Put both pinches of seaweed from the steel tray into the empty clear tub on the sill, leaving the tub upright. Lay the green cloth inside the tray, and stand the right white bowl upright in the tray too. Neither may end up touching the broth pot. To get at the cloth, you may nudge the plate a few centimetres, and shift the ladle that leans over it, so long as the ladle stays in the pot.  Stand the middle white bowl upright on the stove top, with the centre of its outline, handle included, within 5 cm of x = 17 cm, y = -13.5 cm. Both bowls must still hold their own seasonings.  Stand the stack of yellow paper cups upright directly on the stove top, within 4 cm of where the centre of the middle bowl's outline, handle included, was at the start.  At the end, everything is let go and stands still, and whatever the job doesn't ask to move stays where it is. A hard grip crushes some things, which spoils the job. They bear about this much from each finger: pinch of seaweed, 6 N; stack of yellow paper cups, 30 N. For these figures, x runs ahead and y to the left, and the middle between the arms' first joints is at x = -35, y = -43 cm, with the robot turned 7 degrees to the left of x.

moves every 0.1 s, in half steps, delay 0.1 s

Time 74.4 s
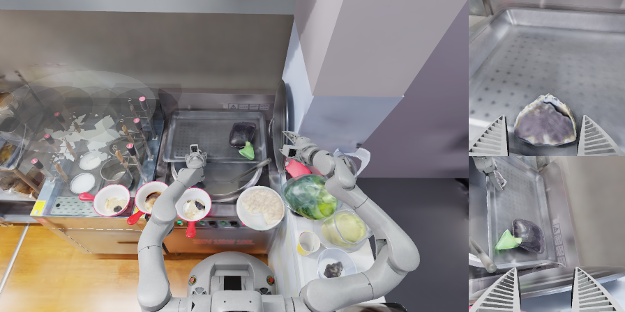C555 R559751443467557575513424563070e628729311 L451837485489567574599499515092e442736350

L445496501502520503500
L455492503504518502500
L464494502502516503500
L465494504502512503500
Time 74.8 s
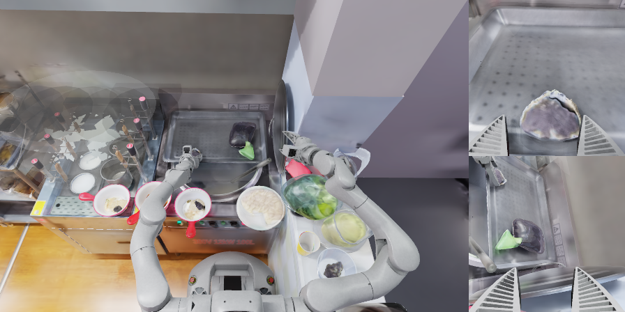C555 R559751443467557575513424563070e628729311 L445838484500566575600498502092e434735349

L471494503502510503500
L471496503502508503500
L477496504502506503500
L487496505502500503500
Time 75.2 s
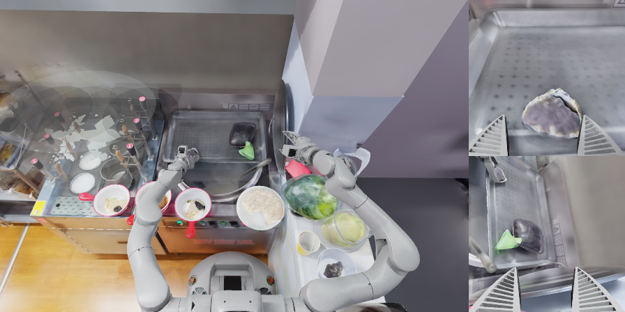C555 R559751443467557575513424563070e628729311 L441838484505566575600498495092e431734348

L496496505501494502500
L505496504501492502500
L513500502500494500500
L510502501
